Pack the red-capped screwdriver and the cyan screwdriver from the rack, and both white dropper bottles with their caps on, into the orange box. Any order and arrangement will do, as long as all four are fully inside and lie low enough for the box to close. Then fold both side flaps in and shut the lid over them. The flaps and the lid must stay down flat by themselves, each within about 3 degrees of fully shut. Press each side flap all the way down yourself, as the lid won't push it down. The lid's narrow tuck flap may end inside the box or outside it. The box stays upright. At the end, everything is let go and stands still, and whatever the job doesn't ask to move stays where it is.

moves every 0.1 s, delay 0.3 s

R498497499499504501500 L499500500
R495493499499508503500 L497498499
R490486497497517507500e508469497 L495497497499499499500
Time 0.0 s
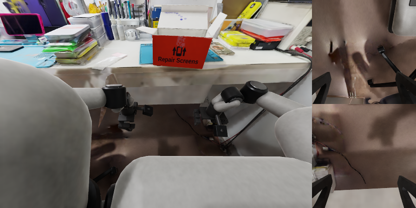C546 R562613324497600502400497502089e623557261 L471612326498600506502506400089e418526269

R486482494495523509500e510454496 L494495497499500498500
R489480494495525508500 L492493495499500497500e500481487
R488480494495525508500 L491491495500500497500e501478485
R489480494495525508500 L486488497501499497500
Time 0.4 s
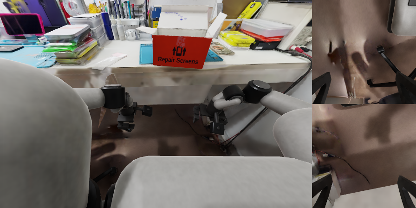C546 R560610324490600500403490522089e624551260 L470612325498600505502505400089e418525267

R489474498496525508500 L484487497501499497500
R489468506499526508500 L483486494500499496500
R487473501497526508500 L484485493500500495500
R486474499497526509500 L483484492500499495500
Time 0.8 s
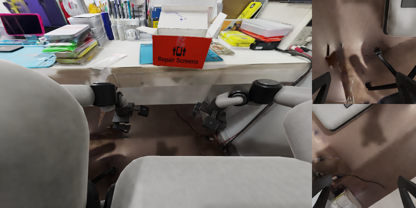C546 R555603321476597497423483561089e624527258 L467609321504600503501502400089e417518260

R485473500498525509500 L482485491499499495500e506479472
R485474499497525509500 L483484492499500495500e507481474
R484474499497526509500 L482484493499499496500
R484474499497526509500 L485484495500499496500
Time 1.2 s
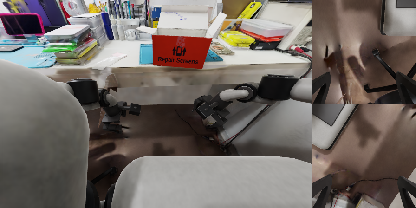C546 R551595320464593503454480587089e621515253 L462604318513599502500502400089e417511250

R483474499497525509500 L485488493499499496500
R482474499497524510500 L486489493499499497500
R482475497496524510500 L487489495499499497500
R483476497496525509500 L490490496
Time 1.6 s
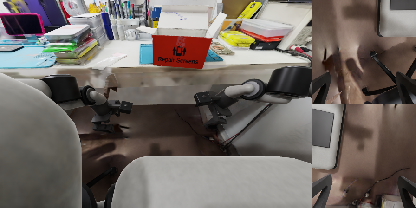C546 R548588320457590511490483598089e619509249 L457600315518598501500501400089e419506242

R483477496496525509500 L490492496500500498500
R484479496496523509500 L493493497
R485481496496521508500 L493494497499499498500
R488486496497515505500 L495495498
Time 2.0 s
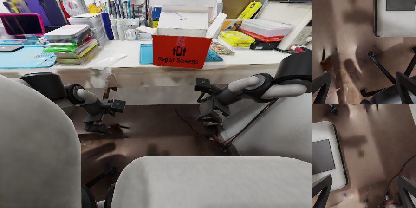C546 R543579320452584525534492594089e617505246 L453597313523597500499500400089e420504237

R490491496499509504500 L495496499
R493496496499503502500e495495497 L497497500
R494498496e496496498 L498497500
R496494502 L499497500
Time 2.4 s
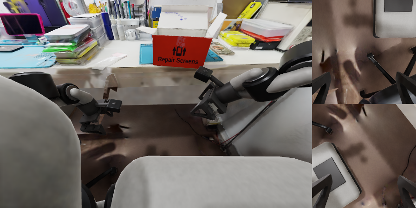C546 R540573319453582534557499582089e615504245 L452596312524597500500500400089e421503235

R495496500 L499497501
R495498498 L499498501
R495498498
R496499499
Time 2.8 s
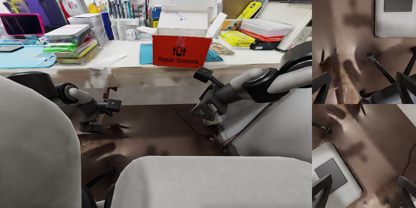C546 R540573318454582533557499582089e615503245 L452595312524597500500500400089e421503235

R497499499
R498499499
hold
R500493500e500493499 L500493500e500493500
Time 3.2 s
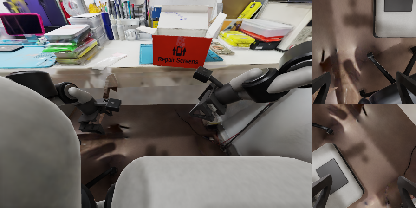C546 R539573318453582533556500583089e614503245 L451595312524597500500500400089e421503234

R500486500e500486499 L500486500e500486500
R501482501e501481501 L500488494e500482501
R502481501e502477502 L501489491497499499500e499480501
R503479501e501476501 L501475504e500478501
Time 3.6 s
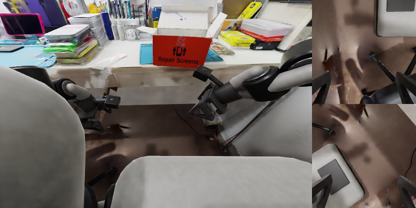C546 R538570318452581533556499583089e614501245 L450590315523597503500503400089e421501234

R503478502e501477500 L501475504e500478501
R502478502e500477500 L501480500e500479501
R502478501e500478499 L501480500e500479501
R502479501e501477500 L500484496e500480501
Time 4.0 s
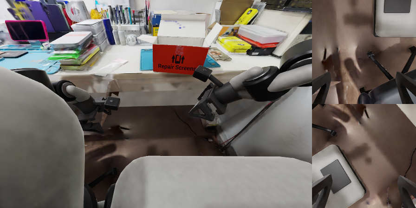C546 R535572316452582532557502582089e611502242 L448593311525597500500500400089e418502233

R502481500e502476502 L500485494e499479501
R502479501e501476501 L501474505e500478502
R502478502e501477500 L501474505e500478501
R503478502e501477499 L500479501e500479501
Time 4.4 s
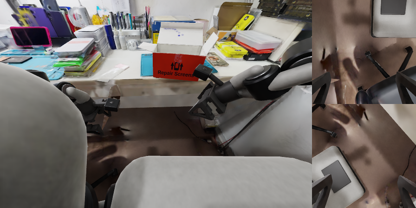C546 R535572319452581532556501583089e611502245 L448595312525597498501498400089e418503235

R503479502e501478499 L500481499e500479501
R502479501e501478499 L500479500e500478502
R501479501e501477501 L500483497e500479501
R502479500e501475501 L501487493497500499500e499480501
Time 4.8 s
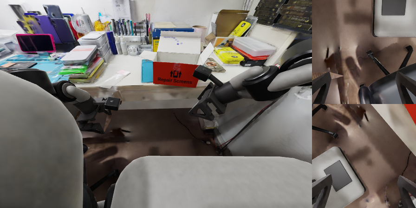C546 R535572318452581532556501583089e611502244 L448593313524597500500500400089e418502234

R502479500e501475501 L501476503e499478501
R502479501e501477500 L502473505e500477501
R502479501e501477500 L502478500e500478500
R502480501e501477501 L501485495e500480501
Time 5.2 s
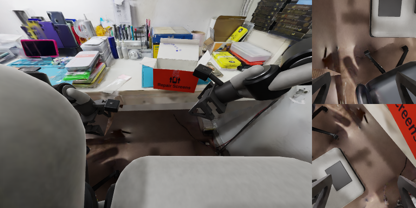C546 R537570318451581532555501583089e614501245 L450592312524597500502500400089e421501233

R502480500e502476502 L501486493e499479500
R502480500e502476501 L502474504e500477501
R503479501e501477500 L501474504e500477500
R503478502e501477499 L501480499e500478501
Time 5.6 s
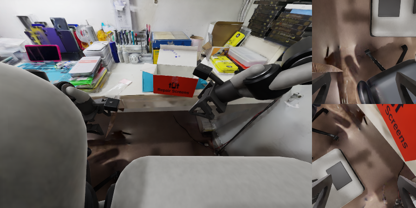C546 R535570316451581532556501583089e611501243 L448594309525597498501498400089e418502232

R503479502e501477499 L501480499e500478501
R502479502e501478499 L501479500e500478501
R503478502e501478499 L501479499e500478500
R502479501e501477500 L500485495e500479500
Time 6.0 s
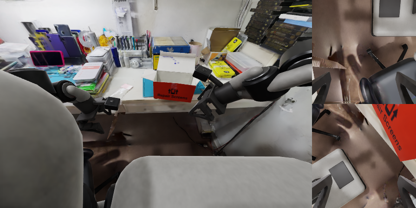C546 R536571317451581531556502583089e612502244 L448593312524597500501500400089e419502233

R502480499e502476502 L500487492e499479500
R503479501e501476501 L501475504e500477500
R503479501e501477500 L501474504e500477500
R502478501e500477500 L501479500e500478501
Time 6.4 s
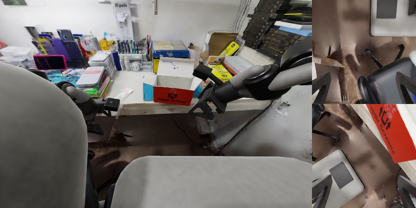C546 R537571316451581532556501583089e614501243 L451594309525597498501498400089e421501233

R503479501e500477499 L501480499e500478501
R503479501e500477499 L501480500e500478501
R503479502e500478499 L501480499e500478500
R502479502e500478500 L500480500e500478500
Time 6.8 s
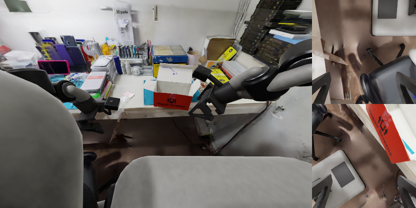C546 R534572316451581531555501584089e611502244 L447593310524597500502500400089e418502231

R502480501e501478501 L500484496e500479500
R503480500e502476501 L501486493e500479500
R503479500e501476500 L502475504e500477500
R503478501e501477500 L501475504e500477500
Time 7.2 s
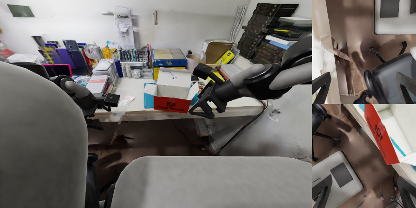C546 R535569317452581533556500583089e611500243 L448590313524597500499500400089e418500235

R503479502e501477500 L501480499e500478500
R502479501e500478500 L500480499e500478500
R503479502e500478499 L500478501e500478500
R503480501e501477500 L500484495e500479500
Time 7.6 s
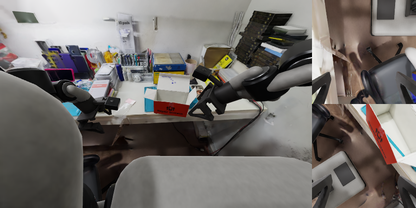C546 R535571317451581532556502583089e611502244 L448593313525597500500500400089e418502235

R503480500e502476501 L501487492497499499500e500479500
R503480500e501476501 L501474504e500477501
R503479501e501477500 L501474505e500477500
R503479502e500477500 L501479500e500478501
